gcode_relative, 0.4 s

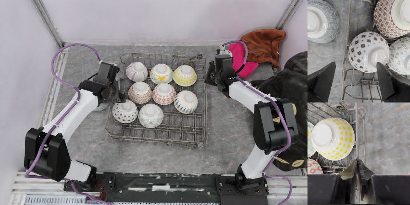R 466 -195 107, 76 11 -64, -7 -96 -26, 5. L 327 223 141, 54 1 -84, 4 -100 2, 73. Camera -143 26 978, 48 2 -88, 2 -100 -2

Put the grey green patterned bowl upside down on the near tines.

T1 G91 G1 X0.0 Y0.0 Z0.0 A0.0 B0.0 C0.0 S0.0
T2 G91 G1 X25.3 Y40.6 Z-9.4 A0.7 B-3.4 C1.0 S74.1
